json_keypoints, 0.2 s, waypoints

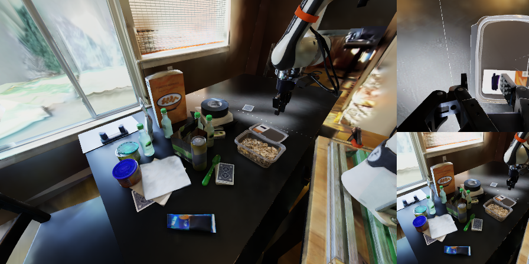R 302 -319 110, -10 3 -99, 30 95 0, 45. Camera 253 430 467, 49 -63 -60, -80 -59 -4
{"arm": {"points": [314.0, -322.5, 229.0, 292.0, -349.8, 109.7, 311.5, -287.6, 109.7]}}

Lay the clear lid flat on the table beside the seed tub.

{"arm": {"points": [313.7, -322.7, 229.0, 291.6, -350.1, 109.7, 311.2, -287.6, 109.7]}}
